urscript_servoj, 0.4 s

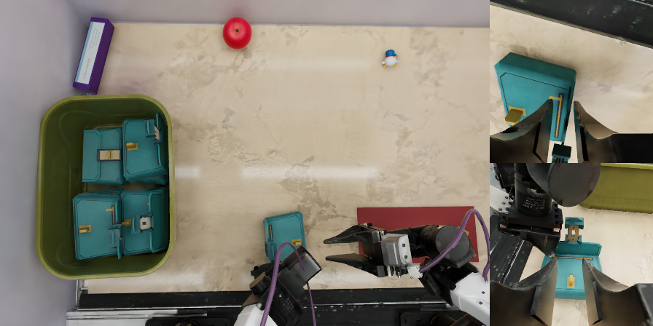R joints 31 87 31 50 -66 -8, 208 -1 179, -13 99 -4, 99 13 4, 30. L joints -50 83 50 -55 14 117, 150 104 66, -18 -18 -97, -23 96 -14, 19. Camera 307 199 870, 12 -4 -99, -1 -100 4
servoj([0.5376, 1.5106, 0.5348, 0.8795, -1.1575, -0.1427]) # right
rq_move(164) # right
servoj([-0.8806, 1.4494, 0.8722, -0.9568, 0.2496, 2.0367]) # left
rq_move(199) # left

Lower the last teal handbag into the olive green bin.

servoj([0.5063, 1.5064, 0.4916, 0.8338, -1.1574, -0.1508]) # right
rq_move(167) # right
servoj([-0.8681, 1.4646, 0.8728, -0.9922, 0.2571, 2.0236]) # left
